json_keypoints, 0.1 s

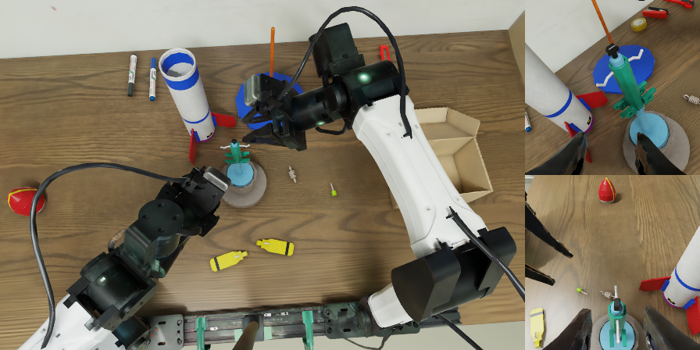R 332 -18 302, 0 86 -51, 100 -1 0, 31. L 267 62 251, 82 -40 -42, -55 -76 -35, 27. Camera 54 -25 835, 34 -2 -94, -7 -100 0
{"right": {"points": [331.9, -121.5, 363.3, 306.9, -18.0, 302.5, 357.8, -18.4, 302.3]}, "left": {"points": [168.9, 109.4, 301.1, 254.0, 43.9, 242.6, 279.8, 79.7, 259.0]}}

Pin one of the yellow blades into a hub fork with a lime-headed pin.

{"right": {"points": [334.8, -129.1, 363.1, 309.4, -25.1, 303.3, 360.1, -25.2, 303.2]}, "left": {"points": [168.8, 109.5, 301.2, 253.7, 43.5, 242.6, 280.1, 80.2, 259.4]}}
